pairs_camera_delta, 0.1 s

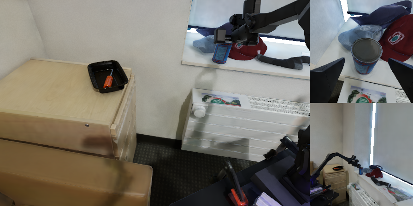R 346 -291 838, -4 -11 99, 100 3 4, 86. Camera 485, 5 -75 -66

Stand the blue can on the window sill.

position x=+2 y=+2 z=-38 rotation rx=-0.2 ry=+0.0 rz=+0.0
